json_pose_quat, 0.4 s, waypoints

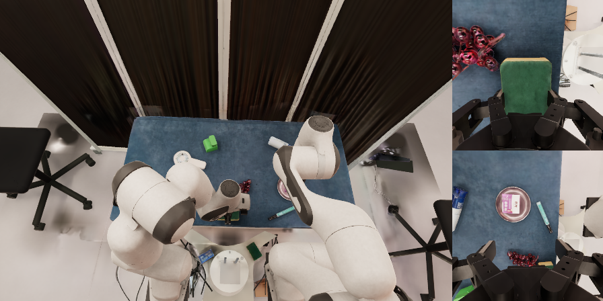R 328 -252 298, -2 -3 -100, -100 0 2, 85. L 232 7 28, 0 0 -100, -100 1 0, 56. Camera -82 26 1231, 47 0 -88, 2 -100 1
{"right": {"position": [0.328, -0.252, 0.298], "rotation": [0.017, 0.708, -0.706, 0.002], "gripper": 0.085}, "left": {"position": [0.232, 0.007, 0.028], "rotation": [0.001, -0.705, 0.709, 0.002], "gripper": 0.056}}

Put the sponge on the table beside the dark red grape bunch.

{"left": {"position": [0.232, 0.007, 0.026], "rotation": [0.001, -0.704, 0.710, -0.001], "gripper": 0.085}}
